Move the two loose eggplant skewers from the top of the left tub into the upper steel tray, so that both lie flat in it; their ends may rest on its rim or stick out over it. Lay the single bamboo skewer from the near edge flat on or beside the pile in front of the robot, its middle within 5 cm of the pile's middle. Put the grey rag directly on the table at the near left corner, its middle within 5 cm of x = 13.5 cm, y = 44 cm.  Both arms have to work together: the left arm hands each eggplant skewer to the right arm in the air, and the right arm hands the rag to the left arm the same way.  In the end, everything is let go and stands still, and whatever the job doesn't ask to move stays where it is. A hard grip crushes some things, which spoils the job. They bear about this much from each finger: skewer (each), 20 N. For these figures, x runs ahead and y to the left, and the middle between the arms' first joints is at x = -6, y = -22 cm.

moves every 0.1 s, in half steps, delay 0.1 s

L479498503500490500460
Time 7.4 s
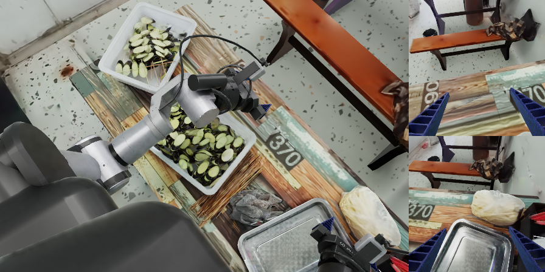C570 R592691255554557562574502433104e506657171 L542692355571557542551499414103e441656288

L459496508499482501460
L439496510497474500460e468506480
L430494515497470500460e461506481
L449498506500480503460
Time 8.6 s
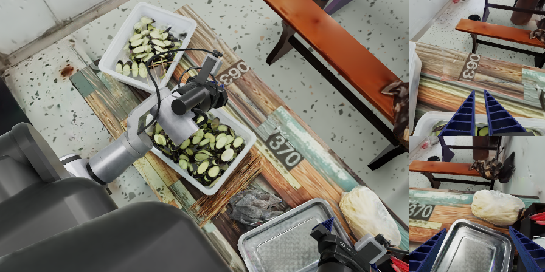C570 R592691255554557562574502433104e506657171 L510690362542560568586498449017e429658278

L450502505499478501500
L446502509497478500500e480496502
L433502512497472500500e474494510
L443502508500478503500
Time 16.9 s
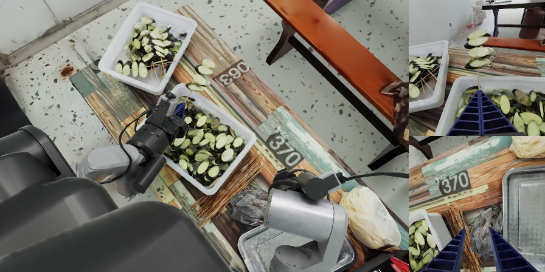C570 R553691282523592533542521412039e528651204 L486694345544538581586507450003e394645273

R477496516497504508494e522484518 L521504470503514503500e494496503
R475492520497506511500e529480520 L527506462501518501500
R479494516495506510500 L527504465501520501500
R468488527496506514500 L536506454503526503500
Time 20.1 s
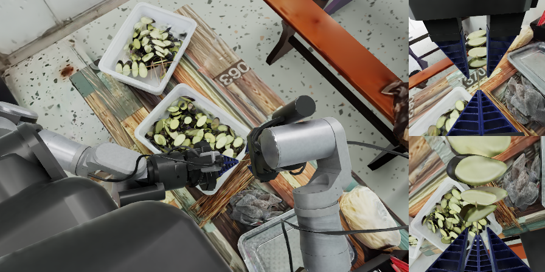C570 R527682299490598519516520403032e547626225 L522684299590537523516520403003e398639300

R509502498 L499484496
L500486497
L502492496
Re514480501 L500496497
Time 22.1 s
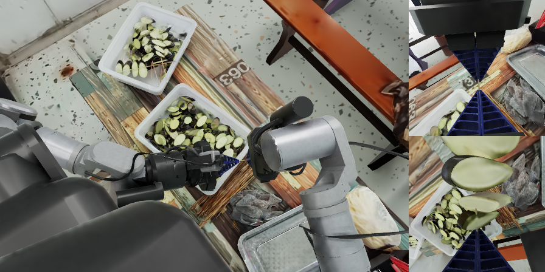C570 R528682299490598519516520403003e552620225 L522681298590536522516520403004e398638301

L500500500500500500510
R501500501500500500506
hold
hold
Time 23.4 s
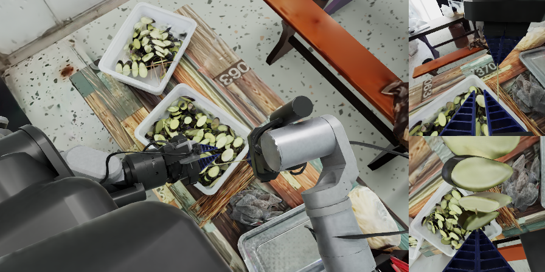C570 R528682299491598518516520403003e553618225 L508678305585538538534515407016e388633293

L463518566493462501500
L466516563490462501500
Re508484500 L464518565490462501500e506522459
R515510475497496500500e519492483 L464516565490462498500e512526460
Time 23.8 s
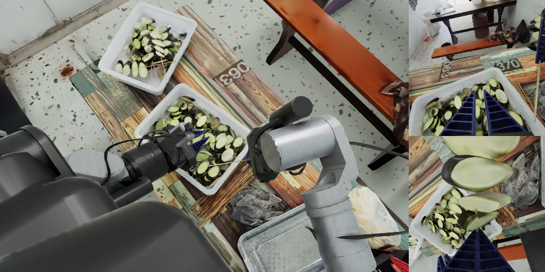C570 R528682299490598518516520403003e554618224 L501681318572541556558510419016e388637286

R534520451494492500500 L461518565492462500500
R537528437493492504500 L469514555493468501500
R533526438493492504500 L478510544494474500500
R533526438493492504500 L481508542494476500500
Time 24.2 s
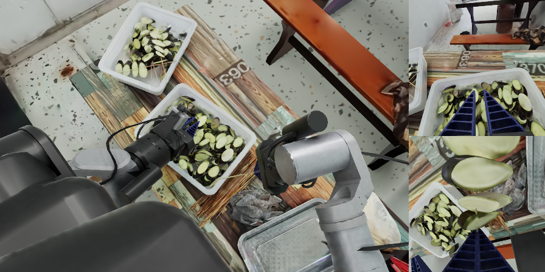C570 R534686290489598515520517404003e558618219 L494684330556545570576506435016e391641280

R520516460494494503500 L487506528496484498500
R522518459494496503500 L489504529496484498500
R527520449496492504500 L481508536494480500500
R536526435493492504500 L479508543494476500500
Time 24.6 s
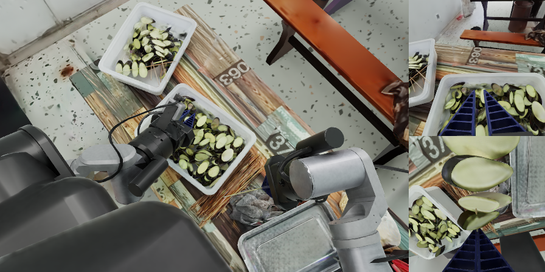C570 R539690281486599510524513404003e561620212 L490686336546548575584503446016e394644279

R522518456496494504500 L486506529497484500500
R522518459496496504500 L487504528497484500500
R527520449494494503500 L483508535496480498500
R534524439494492503500 L481508542496476498500
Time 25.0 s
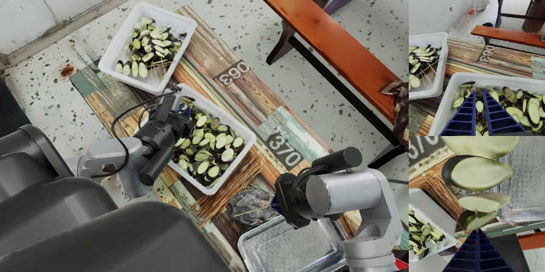C570 R545694270484599506529510405003e564621205 L487688343535550579591502458016e398647278

R522516459496494504500 L486506529496484498500
R523518457494496503500 L487504528496484498500
R528520448494494503500 L483508535494480500500e531518496
R536526435493494504500 L481508542494476500500e538520498
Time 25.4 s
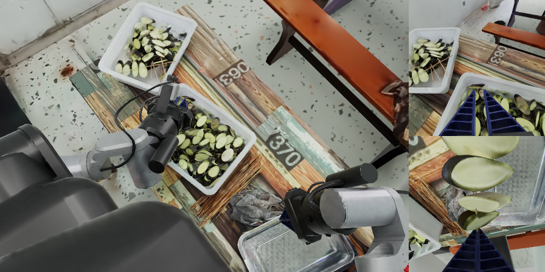C570 R551698261483598502533508406003e566621199 L483689349525553581596500471016e403650279

R522520456494494503500 L486506529497482500500
R522520456494494503500 L487506528497484500500
R528524448494492505500 L483508535494480500500
R537530437493494504500 L479508543494476500500
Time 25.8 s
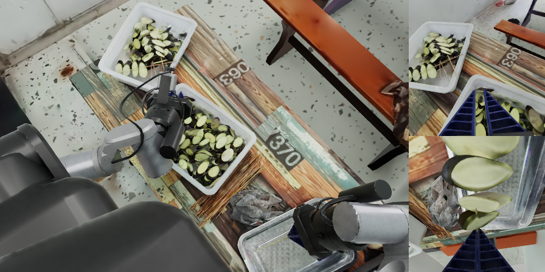C570 R557702251481598497538505408003e567621193 L479691355513556582599500484016e409653279

R522520459494498503500 L487504528496484498500
R517530465496498501500 L486506529496482498500
R520544463497496503500 L480510537494476500500
R524552454494496503500 L479510543494474500500
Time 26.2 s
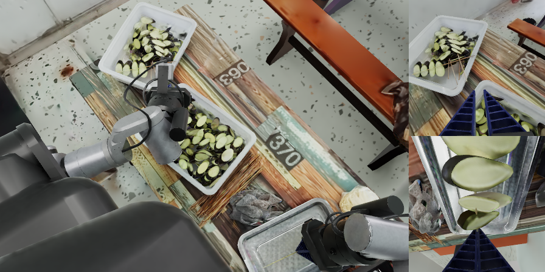C570 R562708242480598493541502409003e567622190 L475693362502558581600500498016e415654281

R520556466 L478510541494476500500
R511556479 L481508539496478498500e529498535
R506550483499498501500 L484508533496480498500e524496535
R505536487 L487504528497486500500
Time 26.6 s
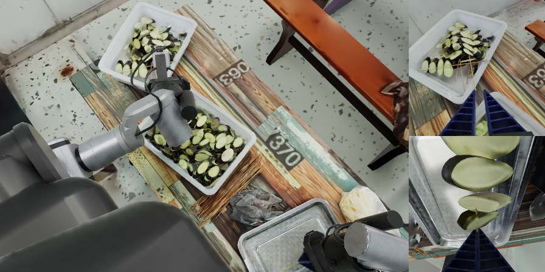C570 R566718236479597490542500409003e565625189 L471695370488562578599500515016e422655287

R503530494 L491504519497488500500
R502526496 L492502515497490500500
R500522497 L495502513499492499500
R501518499 L498502510499494499500
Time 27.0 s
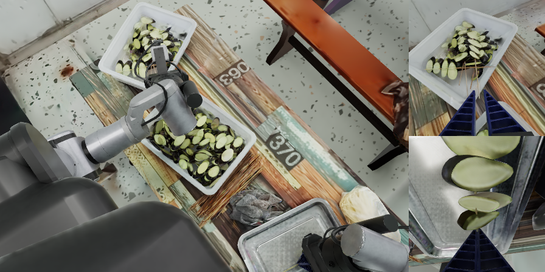C570 R567724235479597490543500410003e563627191 L469696374482563576597500523016e425655290

R500516500 L497502508
R501516499 L498502507499496499500
R501516499 L497502508497494500500
R500516497 L498500510499494499500
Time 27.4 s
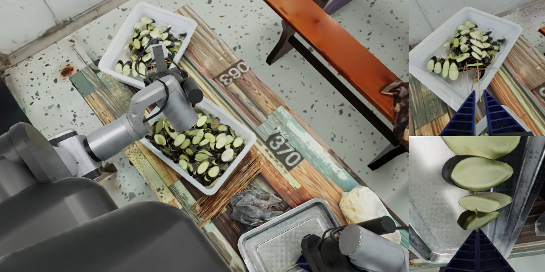C570 R567727234479597490543500410003e562629192 L468696375480564574597500526016e426655291

R500510500 L500500506
R500504500
hold
hold
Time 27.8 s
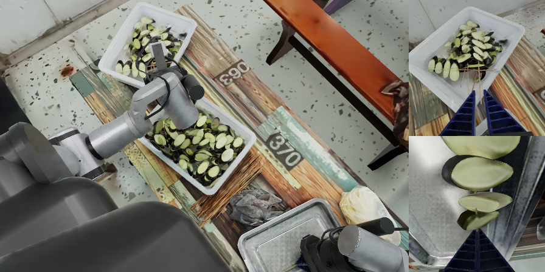C570 R567729234479597490543499410003e562629193 L467696376479564574596500528016e427654292

hold
R499500501501500501529 L501506510
R499500501501500501529 L498514518
R501478501500500500519 L492522526
R500456500 L490526531
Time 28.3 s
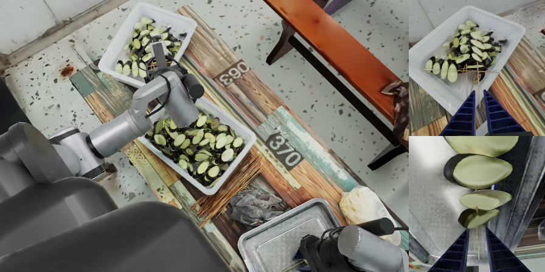C570 R567728234479597490543500410029e562629192 L467699378479564574596500528016e428654293

R495438507 L490526531500502503500
R489432515 L491526529
R491444517 L492520521
R486454521 L495518515
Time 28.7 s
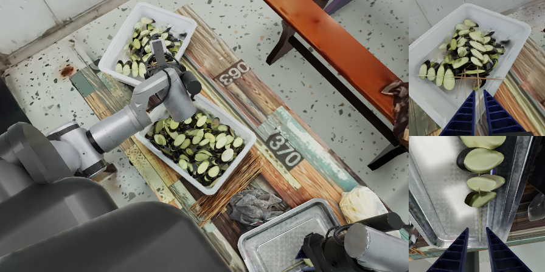C570 R566717235479597490543500410030e565625189 L465704384479564574596501527016e428653295

R480460523 L496516514
R480464526 L495514513
R485472519 L497510511
R491480514 L497506508
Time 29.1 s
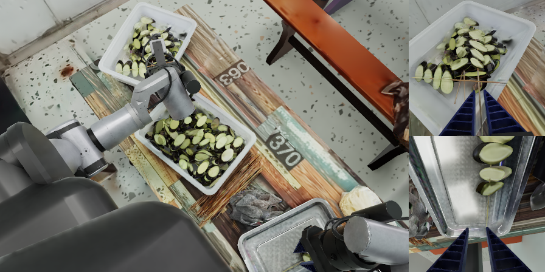C570 R562710239479597490543500410030e566622190 L465707386479564574596501527016e429653296

R491484511 L498506507
R491486511 L498506507
R491486511 L498506507
R491486511 L498504507
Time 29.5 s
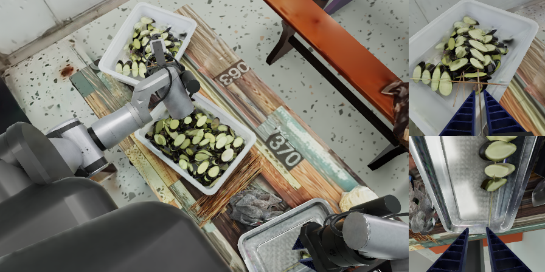C570 R561707241479597490543500410030e567621191 L464709388479564574596501527016e429653296

R491488511 L497504506
R491488511 L500504506
R491488508 L500504506
R494492505 L500502503
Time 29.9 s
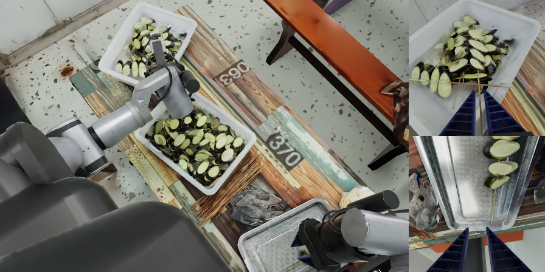C570 R560705243479597490543500410030e567621192 L464710388479564574596501527016e429653297

R497496503
hold
hold
L499500501500500500489
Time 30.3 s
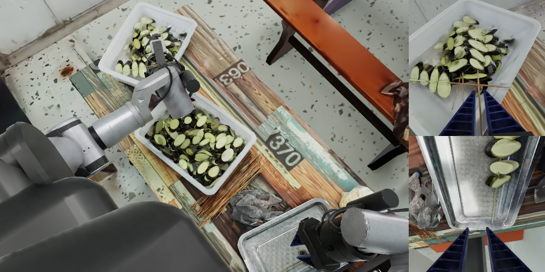C570 R559704243479597490543500410030e567621192 L464710389479564574596501527016e430653297

L499500501500500500489
hold
hold
hold
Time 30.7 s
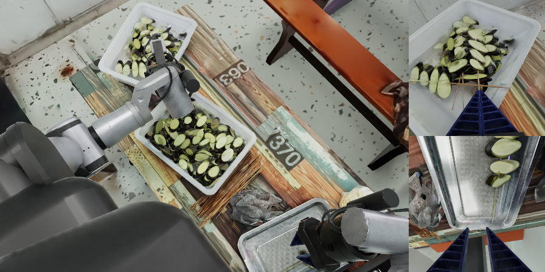C570 R559704243479597490543500410030e567621192 L464710389479564574596501527003e429653297

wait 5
R495498510501502501500 L500470500508500500496
R489496518503504500500 L501442501517500504500
R487494525504504499500 L509428492520506504500
R486494526504502499500 L516430482520510504506
R486494526504504499500 L514434479520512504500
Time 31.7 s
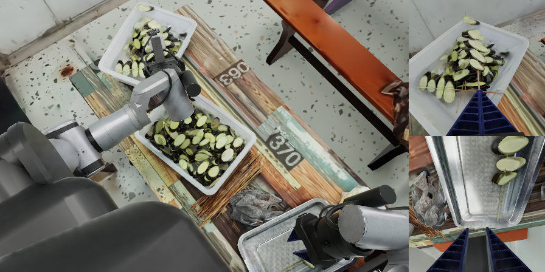C570 R557703247478597492541501409030e567621193 L465699388479555581597500525003e426653295

R483492535507506499500 L527460462511522501500
R478490541509506498500 L538484444506532497500
R484492530506502497500 L532496455503524497500
R484492530507502499500 L529500455501524499500
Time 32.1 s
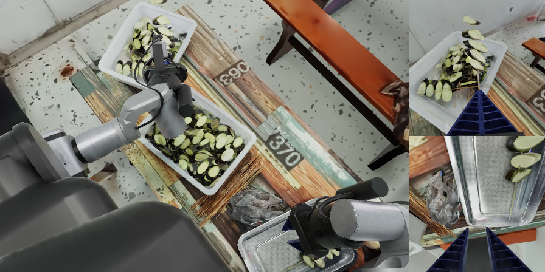C570 R553701253479598497537505407030e566621195 L470692381492549587599498510003e418653290

R481490539507506499500 L538500447500532497500
R481492533506504500500 L529504455500526497500
R484490533506504497500 L529504455500526497500
R481490539506508497500 L538502444500532497500
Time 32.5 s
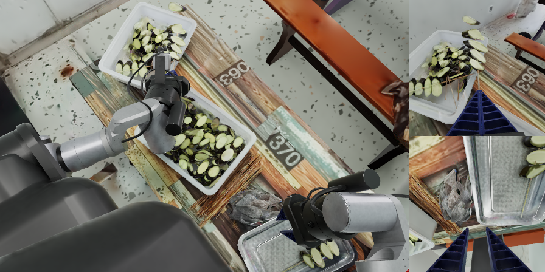C570 R549700260479598501534508406030e565622198 L476692372509548587600496492003e410652286

R481490533507504499500 L528504453500524497500e472494475
R483490532507504499500 L531504453500524497500e473492476
R481488539507506499500 L537504445500530497500
R483490532506504500500 L528502453501524499500
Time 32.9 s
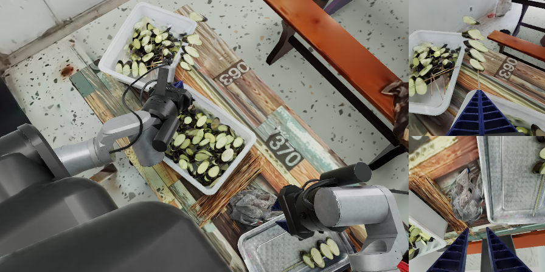C570 R546698267480598506530512405030e564622201 L483693363527548584596493473003e404650282

R486490532506504497500 L528504453501524499500
R481488539506506497500 L538502444502532496500
R481488533507502499500 L528504453500524497500
R484488530507504499500 L528504453499524499500
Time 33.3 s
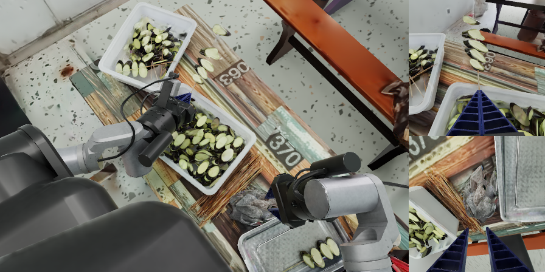C570 R542695274481598510527515405030e563622204 L489694353543546577589492455003e397646281

R483486537507508499500 L538502444500532497500
R483488532506504500500 L528504453500524497500
R484486530504504499500 L528504453500524497500
R481484536506506497500 L537504442500532497500
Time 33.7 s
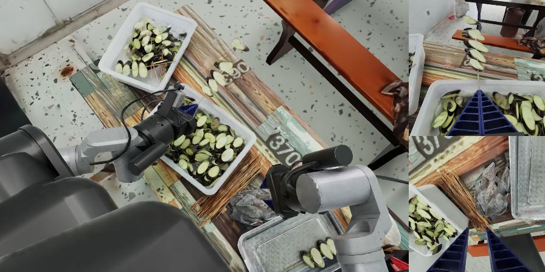C570 R538693280482597514523518404030e562622207 L495694344558545568579490440003e394643282

R484486530507504499500 L526504455500524497500
R484486530507504499500 L526504455500524497500e493494498
R483482537506506497500 L537506442500530497500
R482484530504502499500 L526506455500522497500
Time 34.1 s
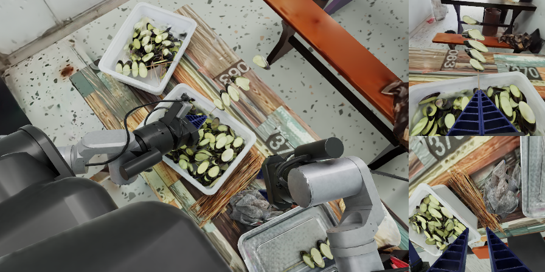C570 R535690286484597519519522404030e561622210 L502694334571543556565489425003e391641284

R486486529506504500500 L526506455500524497500
R484484536507506499500 L535504444500532497500
R484484530506504497500 L529504455501524499500
R487486525504504499500e487506515 L529502455500524497500
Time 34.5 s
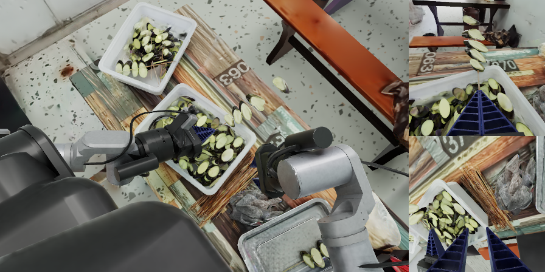C570 R531686292485596523517525405030e559622214 L508696324581542541550488414003e391639287

R486486526504504499500e487508515 L537504442500532497500
R486490521 L530502456501524499500
R492492515503502500500 L531502453502524496500
R495490515504504499500 L538504441500532494500
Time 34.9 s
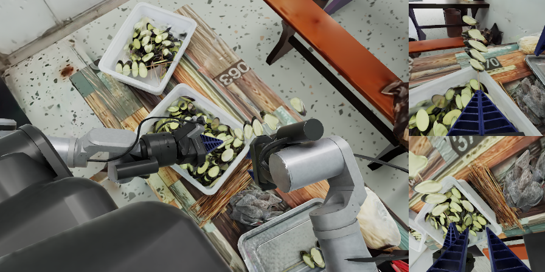C570 R528684297486596526515528405030e556622217 L514696315588540527534487407003e393638293

R494492514 L528504456500524497500
R497496508 L528496456501524499500
L534492439500532497500
L529492455500524497500
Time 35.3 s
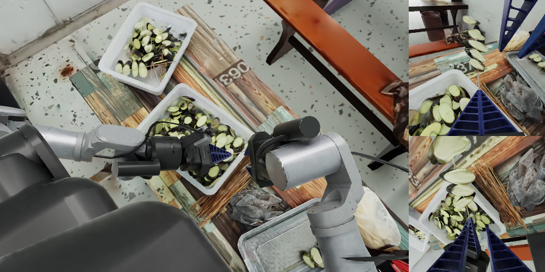C570 R527683299487595527514529405030e556622218 L520696305592538509515487402003e396638299

L513476475501512499500
L504460480
L504452480
L504464483499504499500
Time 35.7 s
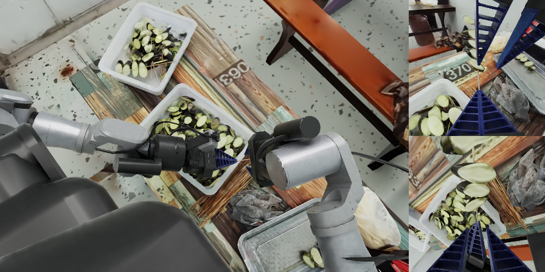C570 R527683299487595527514529405030e556622218 L522691300593538502507487401003e398634305

L503472489
L503476492
L502478490
L500480492
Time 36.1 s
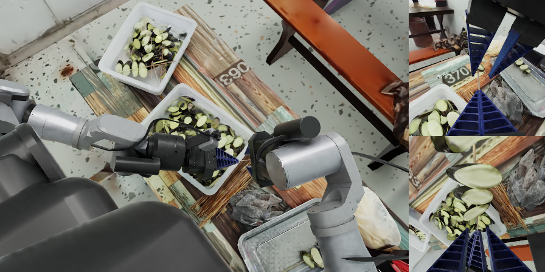C570 R527683299487595528513529405030e556622218 L523686299593537501506487401003e398631309

L499482493
L500484494e496498498
L502484493
L502484496
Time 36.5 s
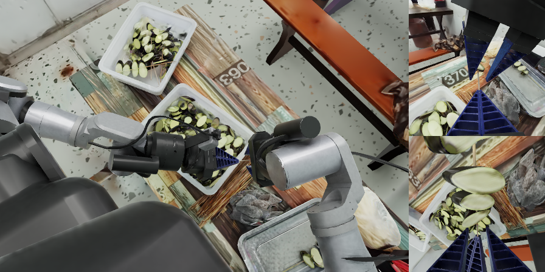C570 R527683299487595528513529405030e556622218 L522683298593537500506487401003e397630310

L500490494
L500496497
hold
hold
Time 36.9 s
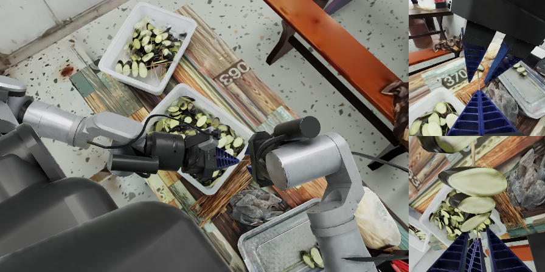C570 R527683299487595528513529405030e556622218 L523681298593537500506487401003e397629310

hold
R500500500500500500474
R500500500500500500474
R500500500500500500486
hold
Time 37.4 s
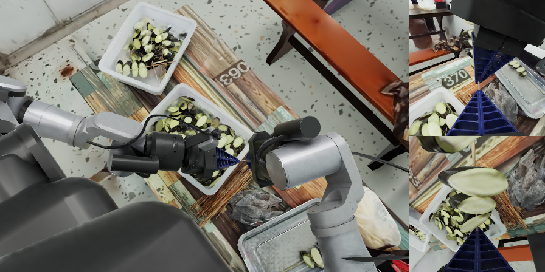C570 R527683299487595528513529405003e556622218 L523681298593537500506487401003e397629310

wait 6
R500500500500500500496 L500500500500500500514
L500500500500500500510
L500500500500500500506
R500500500500500500506
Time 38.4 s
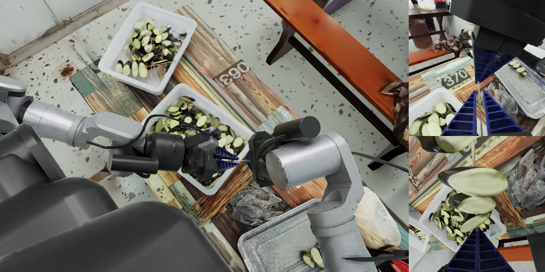C570 R527683299487595528513529405002e556622218 L523681298593537500506487401013e396629310

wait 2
L476486506501498501500
L450472510501494501500
L437482522503484506500
L435498532502478509500
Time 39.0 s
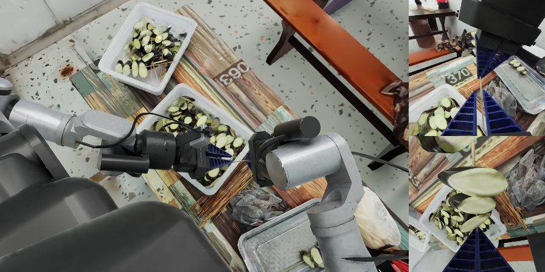C570 R527683299487595528513529405002e556622218 L516678299592538504509488401013e391625307

L438506532502478509500
L442516537504474510500
L441522540502470511500
L455518530501476510500
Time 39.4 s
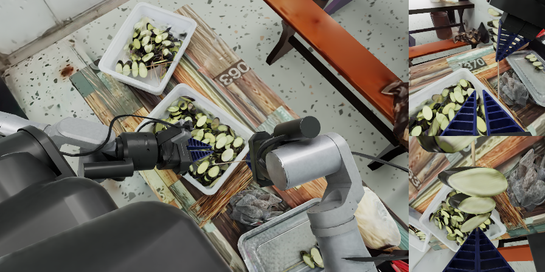C570 R527683299487595528513529405003e556622218 L504680306587544521527492404013e383622299

L457522530501474510500
L451526536504470510500e485518438
L461520525502478509500e488514448
L459520526502474509500
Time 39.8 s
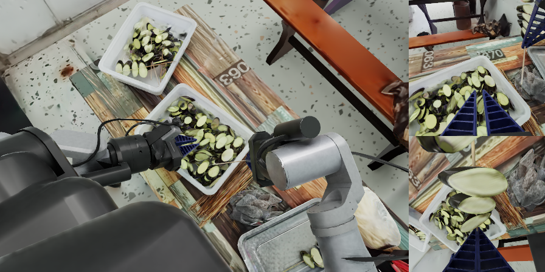C570 R527683299487595528513529405003e556622218 L494685313578550537545496411013e379624289

L449522533502466511500
L464518519500478508500
L464516517500480508500
L451520523502470511500
